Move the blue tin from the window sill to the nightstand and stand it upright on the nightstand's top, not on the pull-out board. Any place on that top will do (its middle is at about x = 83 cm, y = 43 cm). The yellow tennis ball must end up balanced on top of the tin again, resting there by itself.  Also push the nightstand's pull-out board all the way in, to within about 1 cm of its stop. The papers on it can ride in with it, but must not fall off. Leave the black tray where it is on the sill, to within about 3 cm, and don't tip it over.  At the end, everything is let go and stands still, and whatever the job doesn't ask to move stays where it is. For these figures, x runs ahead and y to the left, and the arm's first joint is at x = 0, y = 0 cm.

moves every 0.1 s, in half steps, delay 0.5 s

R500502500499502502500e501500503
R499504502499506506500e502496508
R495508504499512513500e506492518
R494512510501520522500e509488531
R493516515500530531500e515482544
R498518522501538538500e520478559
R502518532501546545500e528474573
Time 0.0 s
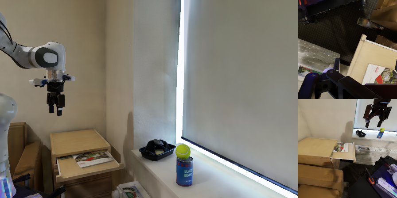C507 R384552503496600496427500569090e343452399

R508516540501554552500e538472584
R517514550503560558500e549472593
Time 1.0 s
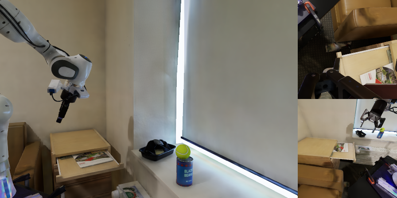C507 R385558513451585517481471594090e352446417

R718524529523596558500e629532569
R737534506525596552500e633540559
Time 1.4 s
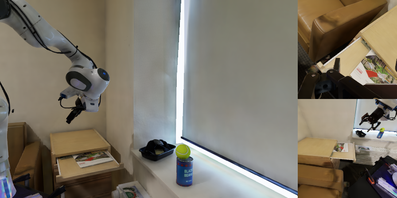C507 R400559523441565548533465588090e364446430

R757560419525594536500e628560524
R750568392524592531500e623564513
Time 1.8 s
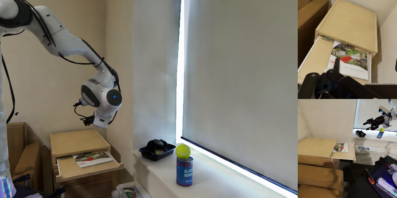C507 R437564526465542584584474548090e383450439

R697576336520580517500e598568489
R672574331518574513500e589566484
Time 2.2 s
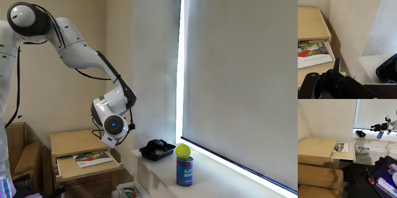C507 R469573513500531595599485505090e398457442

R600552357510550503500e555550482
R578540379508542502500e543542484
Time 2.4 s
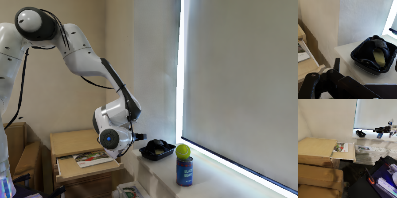C507 R485579501521527594598491481090e405461441

R559528407508532502500e533534487
R540516438507522500500e522524490
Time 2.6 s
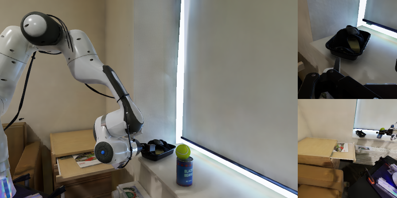C507 R498585487538526589592495462090e411466440

R527504467507512500500e515516495
R517496487507506500500
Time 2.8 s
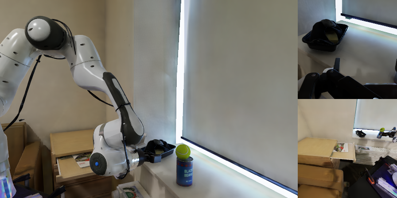C507 R508592472554525581584498445090e417470438

R513492494505504499500
R512490496505502499500
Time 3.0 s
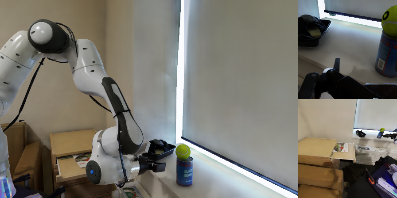C507 R512595464561525575578498437090e419473437

R511490497505502499500
R509490496505502499500
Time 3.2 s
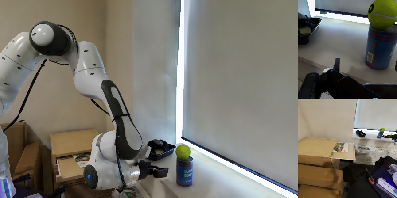C507 R514596461563525573576499435090e420474436

R508492495505502499500
R505496496
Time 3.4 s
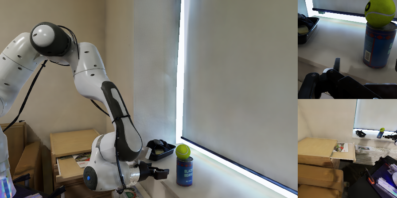C507 R514597460564525573575499434090e421475436

hold
hold
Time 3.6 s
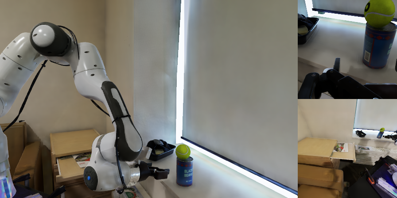C507 R515597460564525573575499434090e421475436

hold
hold
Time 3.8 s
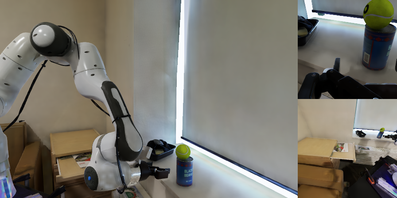C507 R515596460564524573575499434090e421475436

hold
R507502500
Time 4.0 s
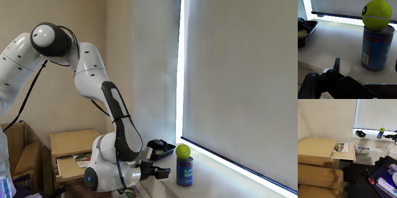C507 R516596460565523573575500434090e421475436

R516504500
R538512502
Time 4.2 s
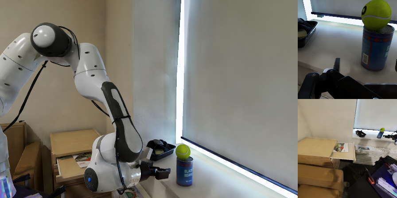C507 R516596460565523573575500434090e421475436

R557520502
R575530508
R585538514
R587542529
R586544543
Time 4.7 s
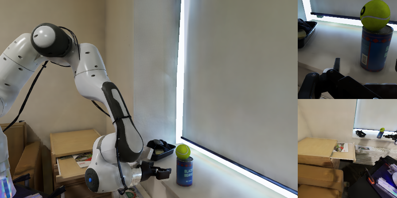C507 R517595459565522573575500434090e422476436

R580542558
R575538566
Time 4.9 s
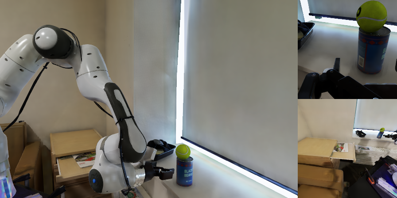C507 R521596459565522573575500433090e423478436

R564534564
R557530560
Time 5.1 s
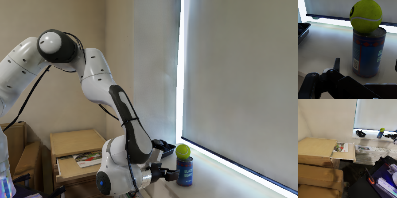C507 R526597460565521573575500434090e426481437

R545526546495502504500
R533520534495502504500
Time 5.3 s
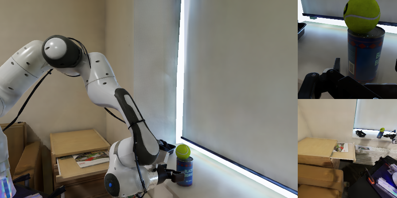C507 R532599463565521573575500434090e428485438

R521516520
R512512512
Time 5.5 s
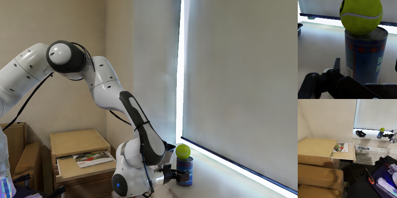C507 R537601467565520573575501434090e430489440

R508508507
R504508505
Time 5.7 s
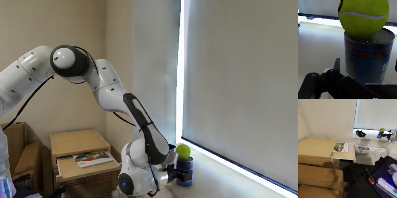C507 R541603471565520574575501434090e431492441

R503506507495502501460
R503504507496500502460
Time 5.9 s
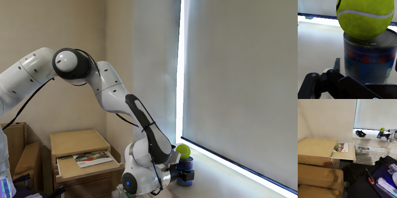C507 R543604474565521573575501434090e432494442

R500498507497500501460
R500492504497500501460
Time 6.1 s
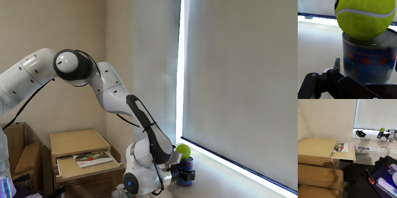C507 R544604474565521573575501434090e432495442

R496480500498500499460
R493470500500500500460
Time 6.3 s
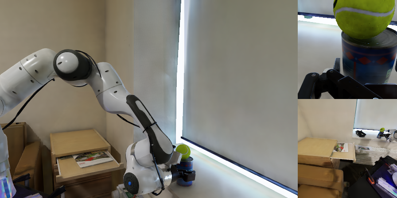C507 R544605474565521573575501433088e432495443

R482454499500500500460
R472438500
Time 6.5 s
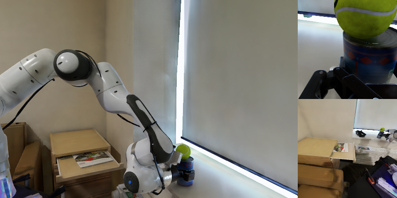C507 R544605474565522573575501433075e432495443

R462430501
R456424499
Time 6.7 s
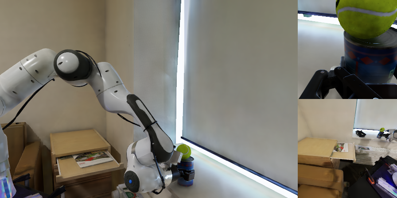C507 R545605475565523573575501433074e432495443

R462432498
R469440497
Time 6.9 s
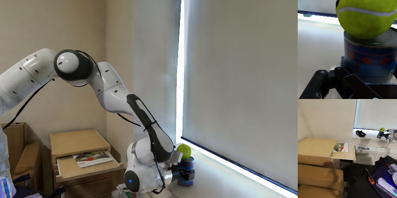C507 R545605475565523573574500433074e432494443

R476450497
R480456498
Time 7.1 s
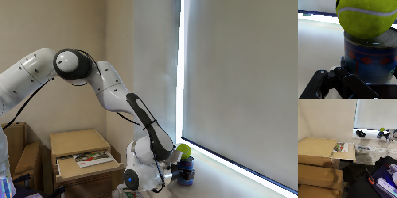C507 R544604475565524572574501433074e431493443

R484460500500496496490
R484460500500496496490
